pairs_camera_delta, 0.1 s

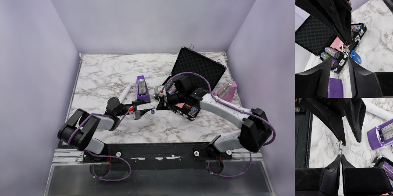R 56 53 865, -85 29 44, -4 -87 49, 2. L 12 43 878, 99 -10 4, 10 99 11, 35. Camera 941, 0 -50 -87

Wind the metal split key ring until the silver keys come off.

R: position x=+3 y=+3 z=+1 rotation rx=-0.4 ry=+1.0 rz=-0.1 grip=-2 | L: position x=+4 y=+24 z=-1 rotation rx=-0.5 ry=+1.0 rz=+3.9 grip=+1
